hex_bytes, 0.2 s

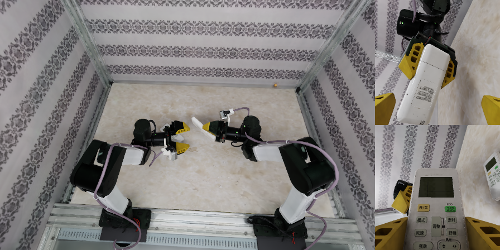R 71 700 418, -97 6 22, 11 97 23, 53. L -7 705 383, 99 6 9, -3 94 -34, 88. Camera 872, -1 85 53, 100 1 0

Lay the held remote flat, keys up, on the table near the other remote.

88C86989D75A86D72398979F7D27C180675170D0C1
